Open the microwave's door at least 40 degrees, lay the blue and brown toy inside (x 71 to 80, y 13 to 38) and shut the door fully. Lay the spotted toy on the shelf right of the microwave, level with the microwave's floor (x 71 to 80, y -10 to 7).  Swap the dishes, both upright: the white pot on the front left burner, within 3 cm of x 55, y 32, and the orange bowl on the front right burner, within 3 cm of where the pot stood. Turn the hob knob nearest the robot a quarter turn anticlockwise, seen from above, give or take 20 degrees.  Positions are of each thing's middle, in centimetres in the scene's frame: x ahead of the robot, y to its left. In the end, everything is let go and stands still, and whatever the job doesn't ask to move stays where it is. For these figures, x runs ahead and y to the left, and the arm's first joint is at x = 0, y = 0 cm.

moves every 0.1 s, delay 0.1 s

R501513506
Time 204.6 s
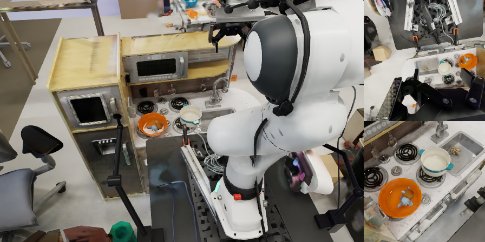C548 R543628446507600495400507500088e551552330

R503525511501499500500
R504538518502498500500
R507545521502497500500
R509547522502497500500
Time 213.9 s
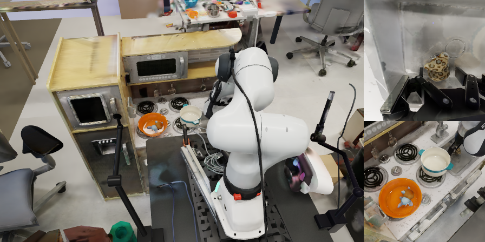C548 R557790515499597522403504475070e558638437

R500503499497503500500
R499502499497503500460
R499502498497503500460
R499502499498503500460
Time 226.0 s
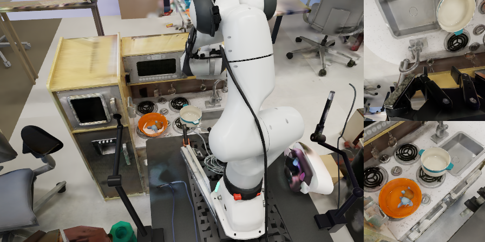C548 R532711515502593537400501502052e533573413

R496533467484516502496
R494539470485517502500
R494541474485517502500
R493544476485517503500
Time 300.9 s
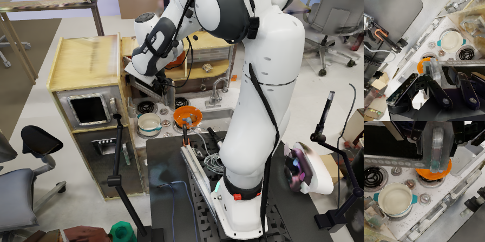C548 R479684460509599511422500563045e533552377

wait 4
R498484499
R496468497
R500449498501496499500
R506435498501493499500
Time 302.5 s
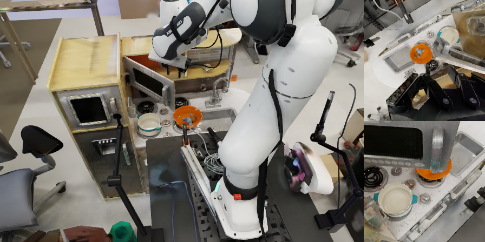C548 R494668469498598519404493526046e549548368

R539502521503470503507
R538502521503470504500
R536505521503470503505
R533508521503470503500
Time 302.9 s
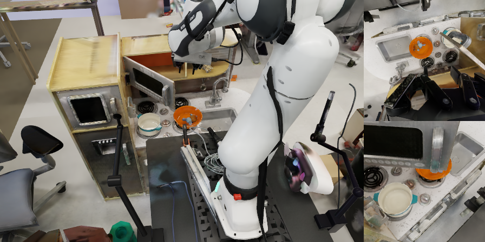C548 R507670475489597520401489498053e552548369

R526517521503470502505
R522524522503470501500
R517535524504470499500
R514543527505471497500
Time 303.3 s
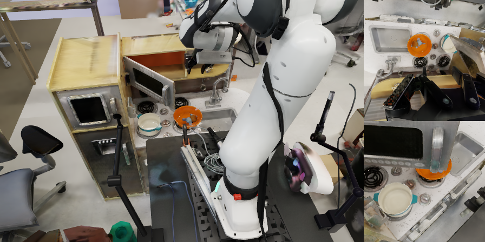C548 R515674478477596517406483470058e552549372

R510534525504478495500
R508538526504479494500
R506541525504479495500
R503537523504481496500
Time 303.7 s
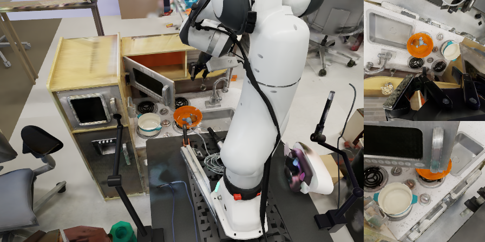C548 R518684481474595514415485449058e541551380

R504543522503479496500
R503547522503478497500
R502542520502480498500
R502546520502479499500
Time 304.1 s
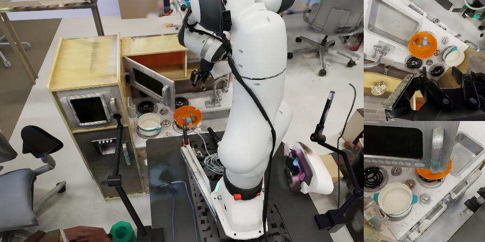C548 R520695484474596514426489434058e532556389

R501548520501477500500
R499543519501480501500
R499546519501479501500
R498549520502478502500
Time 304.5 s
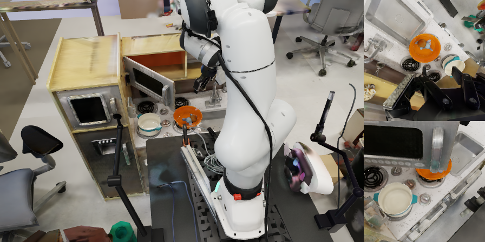C548 R521706487473596510440492420058e527563398

R497545518501480502500
R498549518501479502500
R498551519501478503500
R497546518501480503500
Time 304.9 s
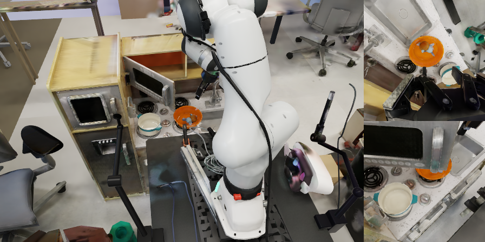C548 R522717489472596507457493410058e525570408

R498549518501480504500
R497550518502479504500
R496547517502481504500
R496545515501483504500
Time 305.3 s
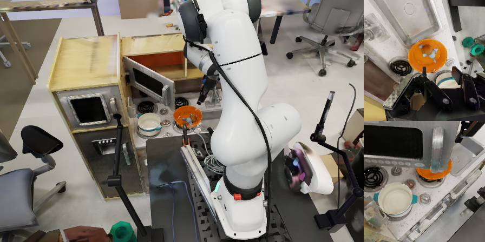C548 R523728492471596502475495403058e525579416

R495540514500485505500
R495535513500487505500
R495530512500488505500
R495524509500491504500
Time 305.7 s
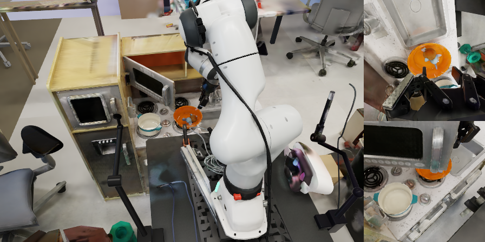C548 R524737494469595499488495401058e526586422

R495521508500492504500
R494519506500493503500
R495519505499493504500
R495519505499493504500
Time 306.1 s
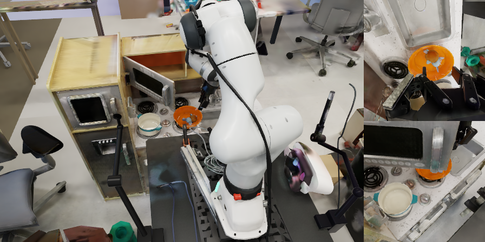C548 R524741496469595498494496400058e526590424

R496519505499493504500
R497519505499493503500
R496517503499494503500
R495514502498496503500
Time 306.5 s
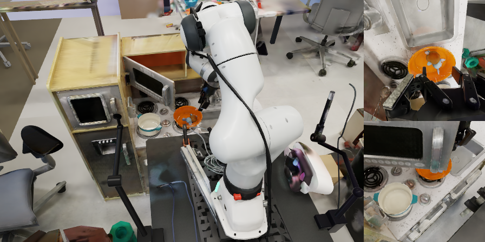C548 R524743497468595498498497400058e527592426

R495512502498497503500
R495510502498497503500
R496509501498497503500
R496509501498497503500
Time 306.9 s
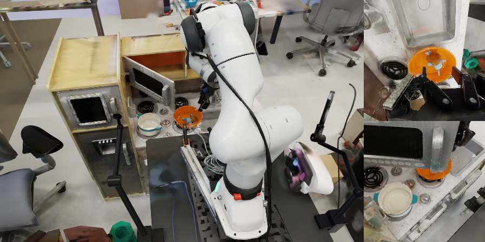C548 R524744497468595497500497400058e527593426

R497509501499498502500
R499507501
R499504501
hold
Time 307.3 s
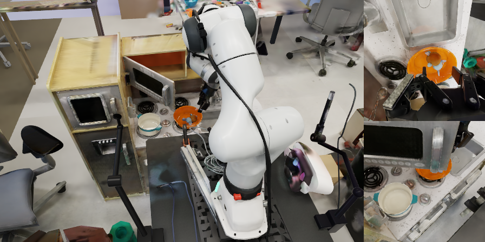C548 R523747497466594495501496400058e528595428

hold
R499498500
R500498499
R500498498
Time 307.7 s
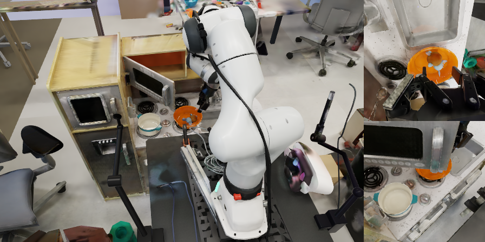C548 R523747497466594495502496400058e528596428

R500499498
R500499498
R500499498
R500499498
R500499498
R500499498
R500499498
R500498498
R501498499
R501498499
R501498500
R501498500
R501498500
R501498501
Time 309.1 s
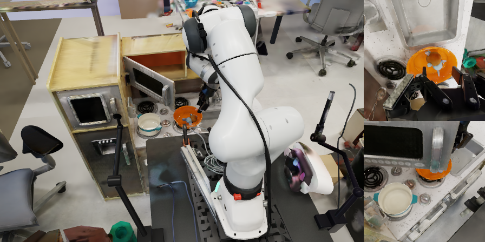C548 R523747497466594495502495400058e528596428

hold
hold
hold
hold
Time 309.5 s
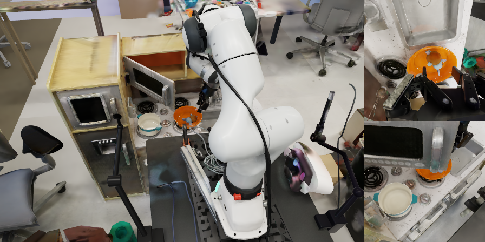C548 R522746497466594495502496400058e528595428

hold
R497513501500497500500
R493524501500493500500
R489535501500492500500
R486542502500493500500
R487544505500494500500
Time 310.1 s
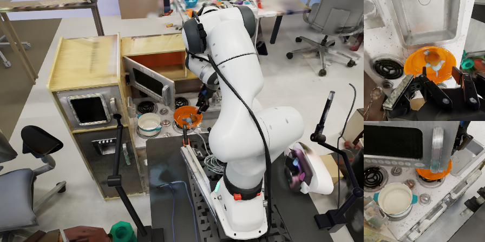C548 R521749495466594493507495400058e528597428

R490538507500496500500
R492533509
R493528509
R494525509
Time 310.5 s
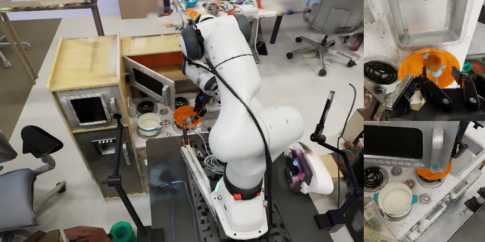C548 R518758494467594491510494401058e527604430

R494522508
R494521508
R495521508
R495520508
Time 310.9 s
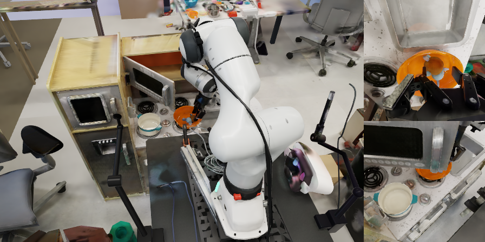C548 R517761495468594491511494401058e526607431

R495519508
R495518507
R496516507
R496514507
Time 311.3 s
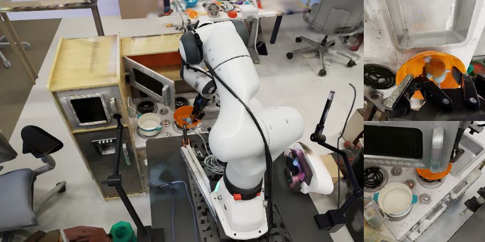C548 R517763495468594491512494401058e526609432

R497512507
R497512507
R498510506501501501462
R499508504501500501462
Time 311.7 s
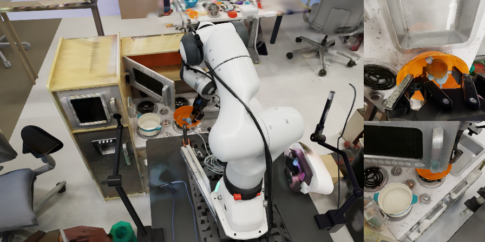C548 R516765495467594491511495401057e526610432

R499505503501500500464
R499501501500500500474
R499499500500500500482
R499499499500500500483
